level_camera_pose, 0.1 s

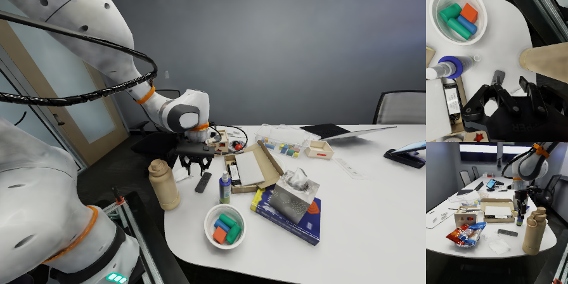R -96 420 411, -12 98 -13, -99 -11 5, 51. Camera 570, -2 53 85, 100 4 0
R476605353488598487401489505051

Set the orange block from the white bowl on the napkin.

R478603343488598483402490514051
